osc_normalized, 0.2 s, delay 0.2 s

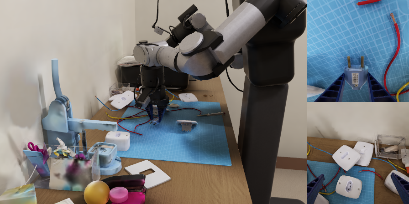R 435 -218 219, 79 12 -60, 15 -99 0, 103. L 366 76 35, -4 -5 -100, 93 -36 -2, 36. Camera 209 1135 481, 15 -93 -33, -99 -16 0

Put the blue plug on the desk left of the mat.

[0.000, 0.000, 0.000, 0.000, 0.000, 0.000, -1.00, -0.079, 0.162, 0.009, -0.014, -0.004, -0.119, 1.00]
